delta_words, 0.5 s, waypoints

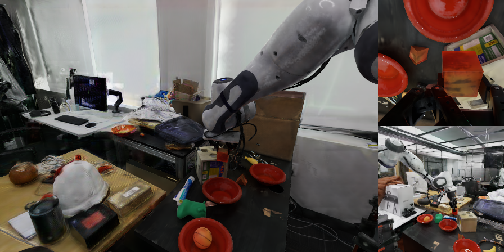R 159 399 738, 12 96 26, -94 3 34, 48. Camera 604, 0 35 94, 100 -1 0

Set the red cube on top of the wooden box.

R up 10 away 70 ccw 24 tipleft 1 close 39
